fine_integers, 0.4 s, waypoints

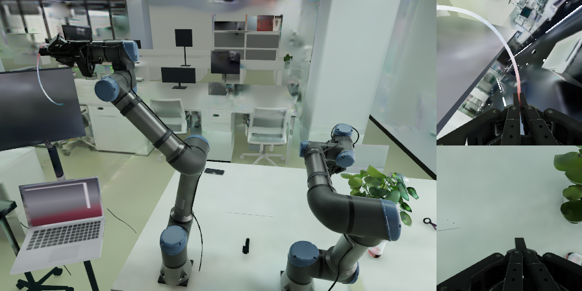R 399 -448 360, 31 -4 -95, -13 -99 0, 0. L 52 708 988, -26 96 0, -55 -15 82, 3. Camera -836 -41 1103, 89 13 -44, 14 -99 0
39929,-44807,36021,30704,-2024,4976,0,5229,70824,98807,-8772,18693,20346,320

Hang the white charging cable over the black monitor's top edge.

39939,-44804,36021,30695,-2004,4977,37,3539,72814,98560,-8886,18700,20393,0
